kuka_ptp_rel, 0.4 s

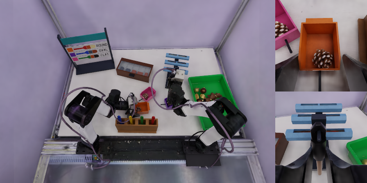R joints 38 88 31 57 51 0, 380 -174 182, 98 -22 -3, -22 -98 0, 22. L joints -27 101 25 41 52 29, 236 49 30, 9 -93 -36, -99 -10 1, 81. Camera -157 29 973, 48 2 -88, 0 -100 -3

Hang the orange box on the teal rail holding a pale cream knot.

R: PTP_REL {A1 0.00, A2 -0.27, A3 0.11, A4 -0.75, A5 0.01, A6 0.00}
R: GRIP(0.0)
L: PTP_REL {A1 -0.46, A2 0.67, A3 0.07, A4 1.08, A5 -0.36, A6 -0.40}
L: GRIP(81.9)
